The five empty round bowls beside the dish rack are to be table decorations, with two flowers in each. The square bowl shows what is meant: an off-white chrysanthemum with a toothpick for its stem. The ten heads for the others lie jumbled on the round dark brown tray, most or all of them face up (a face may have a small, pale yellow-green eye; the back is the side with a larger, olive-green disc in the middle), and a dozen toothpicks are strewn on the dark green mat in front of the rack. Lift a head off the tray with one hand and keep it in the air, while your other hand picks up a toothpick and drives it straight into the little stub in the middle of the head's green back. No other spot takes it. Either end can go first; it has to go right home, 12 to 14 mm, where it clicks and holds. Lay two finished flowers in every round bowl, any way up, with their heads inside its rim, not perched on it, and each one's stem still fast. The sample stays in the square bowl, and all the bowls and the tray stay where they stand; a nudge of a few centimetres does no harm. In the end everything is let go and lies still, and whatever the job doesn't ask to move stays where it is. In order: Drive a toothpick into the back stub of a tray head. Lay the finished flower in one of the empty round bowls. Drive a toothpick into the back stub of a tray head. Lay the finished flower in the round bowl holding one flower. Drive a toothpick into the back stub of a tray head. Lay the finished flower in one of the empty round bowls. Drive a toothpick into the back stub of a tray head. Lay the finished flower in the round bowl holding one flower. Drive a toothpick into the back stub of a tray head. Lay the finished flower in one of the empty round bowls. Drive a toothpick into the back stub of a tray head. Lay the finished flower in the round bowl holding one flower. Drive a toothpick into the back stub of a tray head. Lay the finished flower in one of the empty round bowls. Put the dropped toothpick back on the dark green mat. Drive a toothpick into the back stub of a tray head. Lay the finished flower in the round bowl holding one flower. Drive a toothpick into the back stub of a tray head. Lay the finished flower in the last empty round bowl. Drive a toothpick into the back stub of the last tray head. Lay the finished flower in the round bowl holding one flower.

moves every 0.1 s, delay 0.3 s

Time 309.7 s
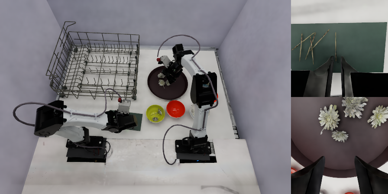C563 R552727402472595515553502585057 L479734333508576565599501487013

R489506509503500503500
R490508508502500502500
R490509506
R491510503
R491508502
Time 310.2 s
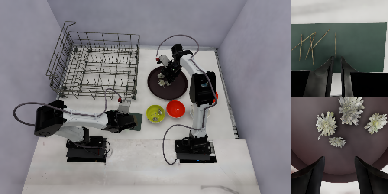C563 R551728404471594517553501585057 L479734333508576565599501487013

R491505501
R492505500
R492505500
R492505500
R493504500
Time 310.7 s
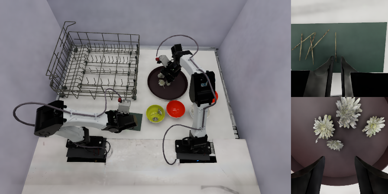C563 R550729405471594518553500585057 L479734333508576565599501487013

R495504499
R498502499
hold
hold
hold
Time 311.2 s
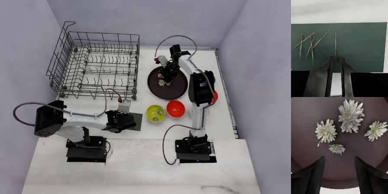C563 R548730405470594518552501585057 L479734333508576565599501487013

hold
R500504499 L499504503
R499510497 L498507505
R499515496 L498510506
R499516497 L498510506501500501500
R498510501 L499507506
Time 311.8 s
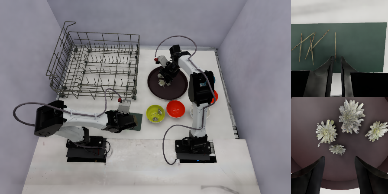C563 R548731405470594517553501585057 L479734333508575565599500487013

R498508504503500501500 L500505505
R498507504503500501500 L500504505
R498508503 L499504504
R498506503 L499504504
R498506504 L498505503
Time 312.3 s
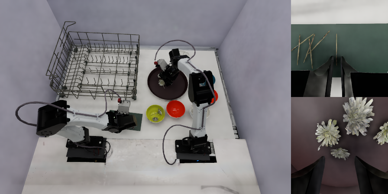C563 R548736403470594517553502585057 L479738334508575565599500488013

R498508503 L499505503
R499508501 L499504503
R499506500 L499502503
R499503501 L498502503
L497502502
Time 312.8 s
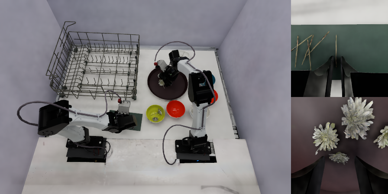C563 R548739404469593518553501585057 L479739335508575565599500488013

L497502502
L497502502
L497502501
L497502500
L497502500
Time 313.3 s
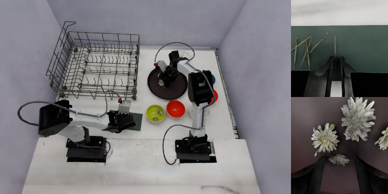C563 R548740404469593519553501585057 L479739335509575566599499487013

L497502500
L497502499
R500500500500500500494 L497502499499499502487
R500499500500500500494 L497502499499499502487
R500499500500500500488 L496502499499499502493
